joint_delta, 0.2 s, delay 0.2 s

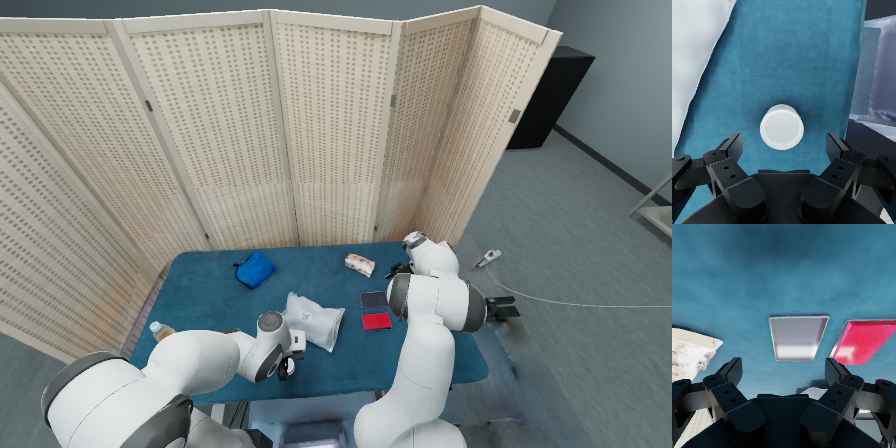R joints -13 33 -9 -107 44 113 -7, 567 -332 79, -3 63 -78, -100 -6 -1, 85. L joints -26 -14 -7 -174 -7 159 14, 255 98 77, -2 -1 -100, -100 -10 2, 85. Camera -83 -70 1144, 70 -2 -71, -2 -100 1

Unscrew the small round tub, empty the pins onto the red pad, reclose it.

R498475498484495483502501 L510511491498517517489501
